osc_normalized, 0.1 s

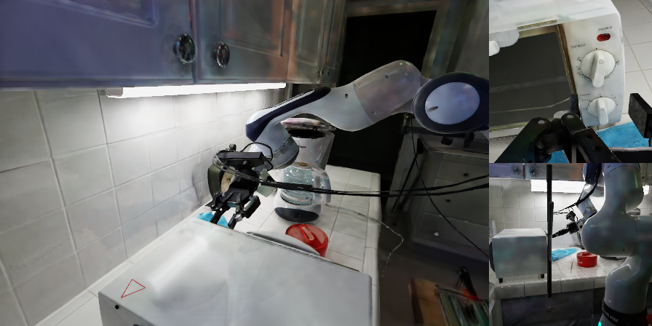R 654 96 145, -2 94 -35, 99 -4 -17, 46. Camera 394 537 492, 39 -85 -34, -90 -43 3

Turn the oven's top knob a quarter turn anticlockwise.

[0.001, 0.007, 0.000, 0.000, 0.000, 0.000, -0.09]
